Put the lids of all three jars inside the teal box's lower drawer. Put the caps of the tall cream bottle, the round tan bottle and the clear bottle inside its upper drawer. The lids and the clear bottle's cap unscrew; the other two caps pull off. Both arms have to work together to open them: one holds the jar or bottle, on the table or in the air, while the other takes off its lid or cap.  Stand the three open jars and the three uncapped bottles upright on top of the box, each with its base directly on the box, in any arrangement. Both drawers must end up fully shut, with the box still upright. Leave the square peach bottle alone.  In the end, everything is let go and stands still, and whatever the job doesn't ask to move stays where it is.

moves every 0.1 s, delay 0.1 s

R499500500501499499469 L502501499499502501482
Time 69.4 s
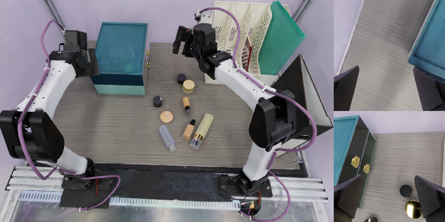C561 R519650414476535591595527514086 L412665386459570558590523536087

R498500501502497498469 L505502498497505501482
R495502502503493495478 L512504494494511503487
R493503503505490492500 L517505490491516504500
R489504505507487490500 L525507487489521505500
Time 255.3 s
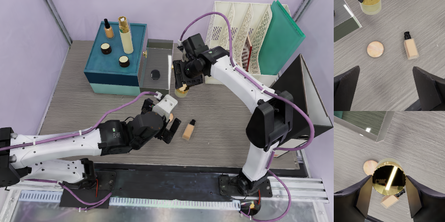C561 R517673378469586541593518532054 L503666334554544572578506438085

R495487489501495505490 L516431518540500466500
R495487490501495505490 L512442526538500466500
R495487490502495505490 L509453532536500466500
R495487491502496505490 L506464541531499469500
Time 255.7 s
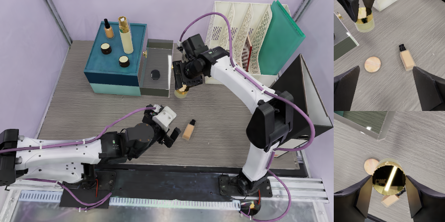C561 R517672377468586540592519533054 L506666333564524573573512432085

R496490495502497504490 L504474549527498472500
R495494499502498503490 L499481558523496475500
R497501502 L497472552521495475500
R498504503 L497468553519494476500
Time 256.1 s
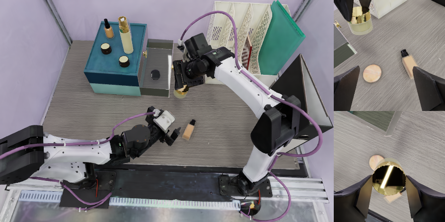C561 R516668374464584540591522537054 L508673338567516572571514431085

R499504503 L497464552518494477500
R499502503 L498461552518493479500
R499502502 L501460554517492480500
R500503502 L505461556517492482500
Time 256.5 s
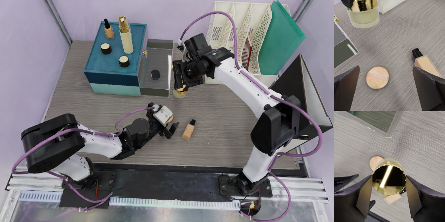C561 R516669374463583541590522537054 L507684348567515572571513431085

R500503501 L506451548518492482500
R500503501 L506439539519492480500
R500503501 L503432530520493480500
R500503501 L501433529520492480500
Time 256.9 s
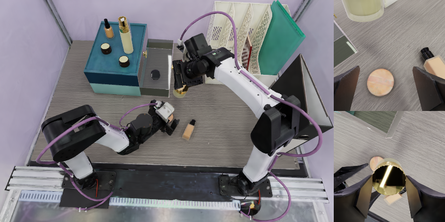C561 R516669375463583541590522537054 L509691355567518572571513431085

R500503501 L505438537519491481500
R500503501 L504438538519491482500
R500503501 L507446541517491483500
R501503501 L503453532515492485500
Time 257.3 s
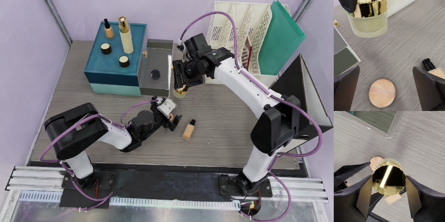C561 R516669375463583541590522537054 L511687359567513573572512432085

L505458532514493486500
L506458533514494486500
L506456532515494486500
L505456531515494486500
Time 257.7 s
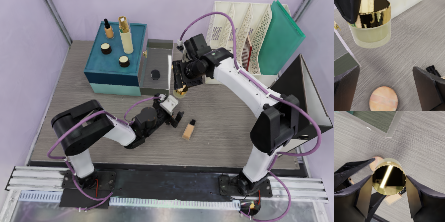C561 R516669375463584540590522537054 L514688363566512574573512433085

L504456528515494486500
L503456528515494486500
L503455529515494486500
L501455527515494486500
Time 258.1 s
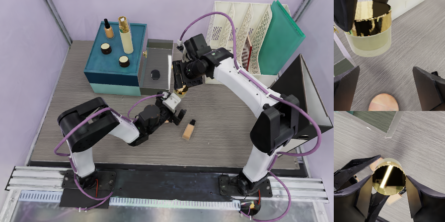C561 R516669375463584540590522537054 L516689366566512574573513433085

L501454527515494486500
L501455527514494486500
L500455525514493486500
L499456523514493486500
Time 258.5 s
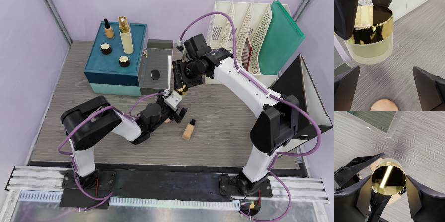C561 R516669375463584540590522537054 L517688368566512574573512433085

L497458521514494487500
L497458520514494487500
L497457520514494487500
L497456520514494486500
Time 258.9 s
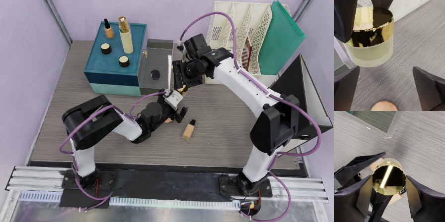C561 R516669375463584540590522537054 L518688369566511574573512433085

L497456518514494486500
L498460513512495487500
L499465508511497489500
L500471504509498491500
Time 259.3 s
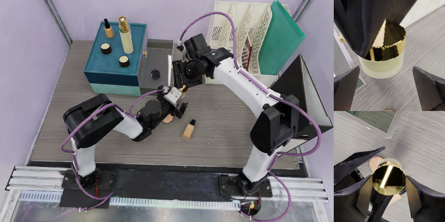C561 R516669375463584540590522537054 L517685372564506577576513436085

L500476503507499492500
L501481502506499493500
L501485501504500495500
L501490500503500496500
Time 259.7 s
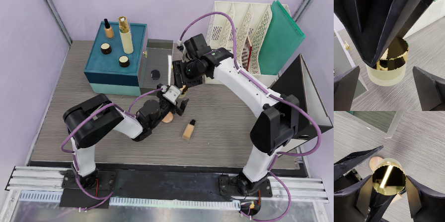C561 R516669375463584540590522537054 L517679374563497578578512438085

L501496499
hold
L501502499
L501504499
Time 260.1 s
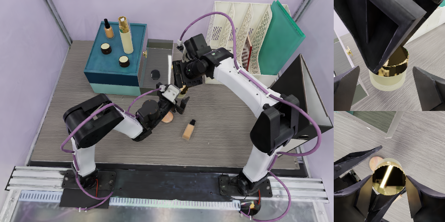C561 R516669375463584540590522537054 L518676374562493578578511439085

L500504499
L500504499
L500503499
L500503499
L500503499
L500503499
L500503499
L500503499499500501460
L500503499499500501460
L500502500499500501460
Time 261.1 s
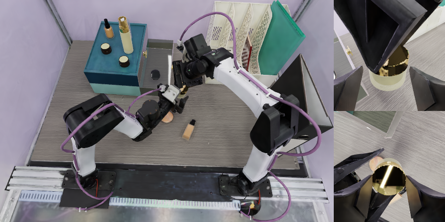C561 R516669375463584540590522537054 L518677374562493578578511438064

L500502500499500501460
L500502500499500501460
L500502500499500501460
hold
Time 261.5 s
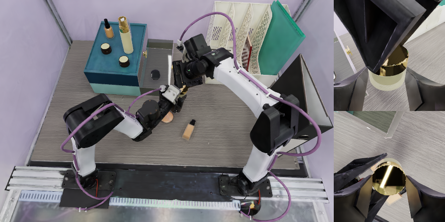C561 R516670375463584540590522537054 L518677374562493578578511438054

hold
R499499500 L501502499
R499499499500498500490 L501502499499502501490
R499498500501492500490 L503502497499505501490
R499498500503486501490 L504502496498507501490
R498498499505478501490 L504502496498510500490
R497498498506472502490 L504503496497513500490
R496498497507468502490 L504503496497515500490
R496498495507466502490 L503503495497516500490
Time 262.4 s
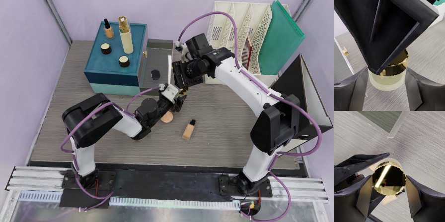C561 R516669375457582537584522549054 L518677374567494574574509434054

R496498495507465502490 L502503494497516501490
R496499494507465502490 L502504494496515501490
R497500493506466503490 L502504494496515501490
R497498493506466502490 L502503494496515500490
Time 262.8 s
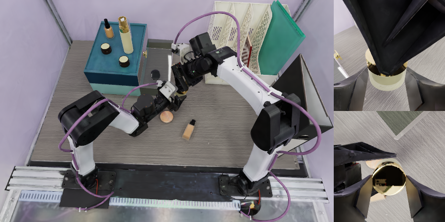C561 R515670374447580529567519572054 L518677374576496565566508425054

R498496493506466503490 L502500494497515499490
R498494494507466503490 L501498495498515499490
R499493493507466503490 L501497496498514499490
R500493493506466503490 L502497496498514498490
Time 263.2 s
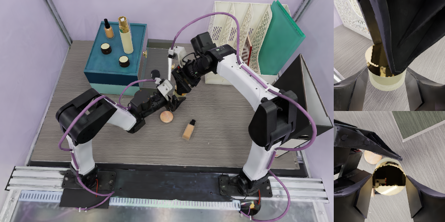C561 R515671373439578517544515588054 L518679373583498556556505417054

R501493493506467503490 L501497496498514498490
R502494492504468504490 L501497496498514498490
R504495492502474503490 L503489498501512496490
R505495490498479502490 L505482501503510494490
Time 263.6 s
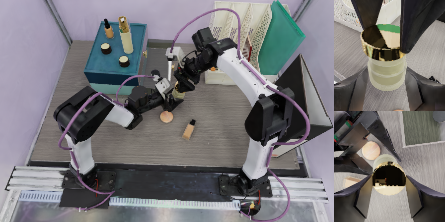C561 R515668374435576507517506598054 L517683372588505547547500412054

R504494489496486501490 L506479502505507494490
R502491489495491502490 L505478503506505494490
R502491490494494502490 L504480502507503494490
R501492491494496502490 L503480503507503494490
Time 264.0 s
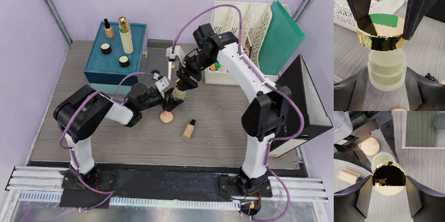C561 R516665375435576501505503600054 L517683372591506542542498409054

R501494493494497502490 L503479504507502493490
R501497493494498502490 L503479504507502493490
R500498494494498502490 L503479505507501494490
R500499494494498502490 L503479504508501494490
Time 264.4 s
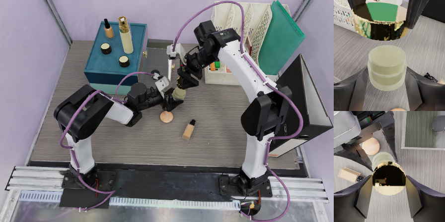C561 R516663375435576501504502600054 L517683372591506541541497409054

R500500494494498502490 L502481503507500495490
R500501493493498502490 L501486502505500496490
R500501493493498502490 L500492501503500498490
R499501493494499502490 L500496501
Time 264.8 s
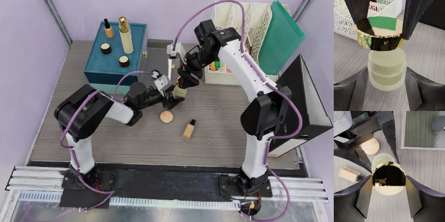C561 R516663375435576501503502600054 L518678373592499540540500408054

R499501492494499502490
R500501493495499502490
R500501495496499501490
R500501497
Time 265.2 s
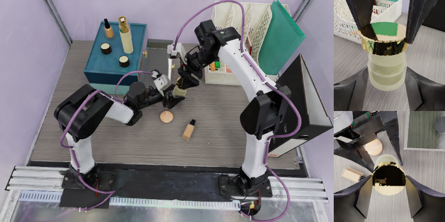C561 R516663374434575497503506600054 L518677373592498540540501408054

hold
hold
hold
hold
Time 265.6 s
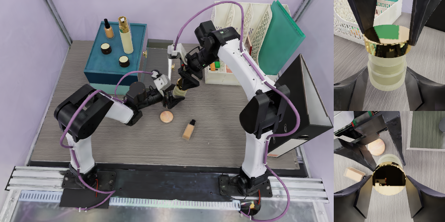C561 R516663373433574495502508600054 L518677373592498540540501408054

hold
R498499506502501500490
R496499511504502501490
R490501523508504501490 L499502500499499500490
R484505534511506502490 L498502501499498501490
R480507545514508502490 L491499503498494501490
R479509552515511502490 L484497505497491502490
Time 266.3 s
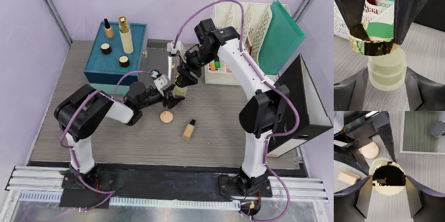C561 R514663378431573501503502600054 L518678373592498540540500408054

R483507542512510501490 L485496504497491502490
R482505543513510502490 L474486504498487502490
R481504544513511503490 L467478503498484501490
R484505537511510502490 L470479501499486501490
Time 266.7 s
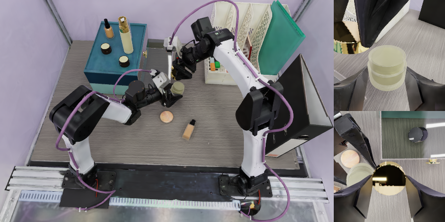C561 R511665388430570511509493599054 L516678375589502546546499411054

R483506541511511502490 L466476503499484500490
R482505544513512503490 L464483503497483502490
R485503538511510503490 L469497500495486503490
R483503542512511505490 L465495502495484503490
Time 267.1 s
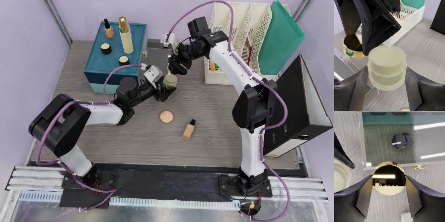C561 R506667398429567523516484597054 L506666377580500559559500420054

R482502544513512506490 L463492503495483503490
R484500539512511505490 L467498501494485503490
R482501542512512506490 L464493502495484503490
R481502544513512507490 L462492502495483503490
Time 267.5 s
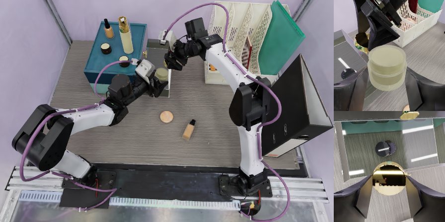C561 R503669408428561533523477595054 L498660380571501570570499429054

R483499539511511507490 L468499501495486503490
R483497541513512509490 L464495503496484502490
R482492543515513511490 L462491505496483502490
R484488538514512510490 L468494504496485502490
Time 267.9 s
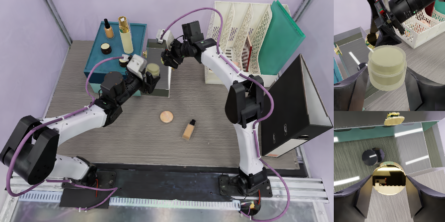C561 R500673415428557539529473592054 L490656381562503578578499438054

R485496531513511510490 L465488506497484501490
R488505524510511509490 L464481508499483500490
R490506518508510507490 L470482507499486500490
R492512514505509505490 L465479508500484500490
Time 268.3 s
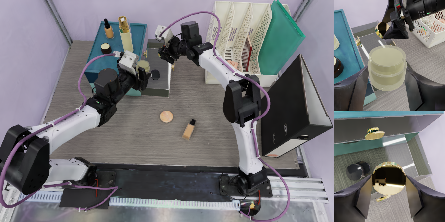C561 R496672424426545551538465586054 L479653384548508587588500452054

R492514512504508504490 L463479509500483500490
R494515509503507503490 L469484508500486500490
R494518509501506502490 L465484510500484499490
R493519510501506502490 L462484510500484499490
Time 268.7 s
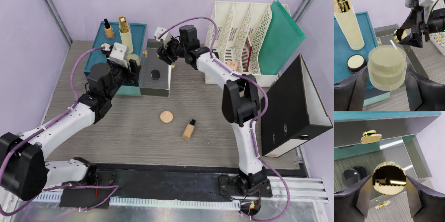C561 R495674425426541554541463584054 L469649387535508593594500465054

R494514509501506502490 L469486508500486499490
R492512510502506502490 L464484511501485499490
R491510510502506502490 L463485512502484498490
R492505510503505502490 L470487510502487498490
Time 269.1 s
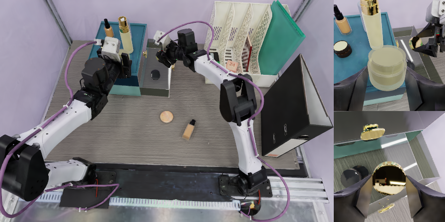C561 R494679426427542553541465584054 L459646391522509597598501478054

R491506511503505502490 L469491514502489498490
R491504513504505502490 L471497517501492499490
R489502515505505503490 L467504523502494499490
R488503515505506503490 L465509526502497499490
